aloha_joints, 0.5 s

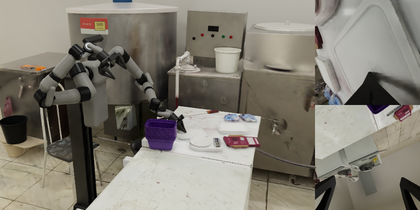R joints 50 86 134 -129 31 -36 -93, 328 -243 443, 76 2 -65, 30 88 37, 89. L joints -33 31 -62 -100 -33 54 -21, 592 88 16, 73 0 -68, -68 1 -73, 0. Torso joints 706. Base. Camera 1030 -1626 830, -32 88 -34, 94 34 0
[-0.573, 0.546, -1.088, -1.738, -0.581, 0.937, -0.366, 0.00, 0.880, 1.493, 2.343, -2.253, 0.539, -0.624, -1.619, 0.99, 0.706, 0.000, 0.000, 0.000]

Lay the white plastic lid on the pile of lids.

[-0.524, 0.680, -1.180, -1.967, -0.571, 1.071, -0.287, 0.00, 0.880, 1.493, 2.343, -2.253, 0.539, -0.624, -1.619, 0.99, 0.706, 0.000, 0.000, 0.001]
